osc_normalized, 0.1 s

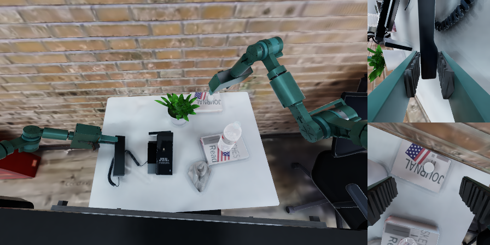R 594 -138 176, 29 16 -94, 48 -88 -1, 80. L 358 344 50, 16 -80 -57, -12 56 -82, 22. Base. Head 3 62. Camera 61 4 818, 47 2 -88, 5 -100 1

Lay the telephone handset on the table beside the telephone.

[0.000, 0.000, 0.000, 0.000, 0.000, 0.000, -1.00, -0.008, -0.002, -0.020, -0.009, 0.012, 0.007, 1.00, 0.000, 0.000, 0.000, 0.000, 0.000]
